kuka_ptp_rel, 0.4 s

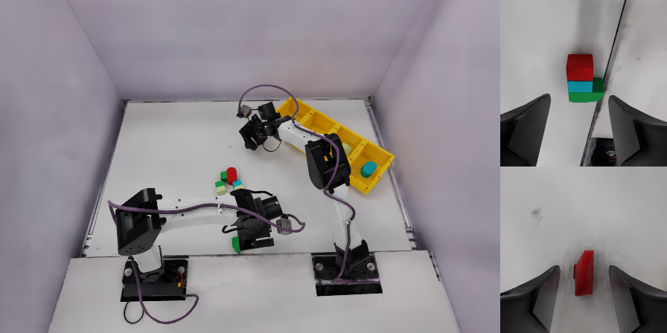R joints 25 136 106 -19 -20 -21, 503 -11 30, 40 57 -72, 81 -58 -2, 52. L joints -74 99 70 -52 2 11, 91 12 73, 1 -16 -99, -99 -11 0, 64. Camera -171 6 947, 51 -1 -86, -2 -100 0

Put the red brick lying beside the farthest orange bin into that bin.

R: PTP_REL {A1 0.09, A2 -0.18, A3 -0.48, A4 0.45, A5 0.19, A6 0.38}
R: GRIP(0.0)
L: GRIP(63.8)
